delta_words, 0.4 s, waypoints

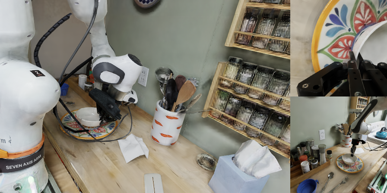R -119 463 739, -32 94 15, -81 -35 47, 6. Camera 513, 7 38 92, 98 -18 0

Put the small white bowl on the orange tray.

R left 2 near 1 tipaway 0 open 26
